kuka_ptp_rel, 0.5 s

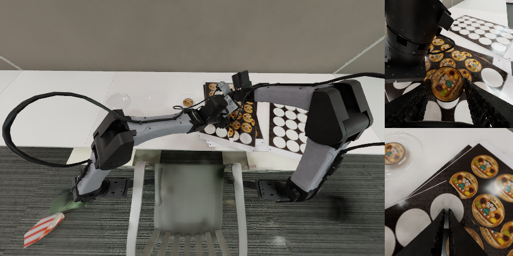R joints 22 127 85 -13 -16 -20, 478 -155 20, 41 45 -79, 73 -68 -2, 9. L joints -59 141 109 1 1 0, 341 -181 84, 42 -75 -52, -87 -49 0, 62. Camera 53 2 562, 40 0 -91, 1 -100 0

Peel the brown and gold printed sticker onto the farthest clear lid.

R: PTP_REL {A1 0.00, A2 -1.58, A3 1.91, A4 2.01, A5 -0.15, A6 -0.20}
R: GRIP(9.0)
L: PTP_REL {A1 6.97, A2 -13.94, A3 -19.31, A4 3.06, A5 -2.02, A6 -2.23}
L: GRIP(58.3)
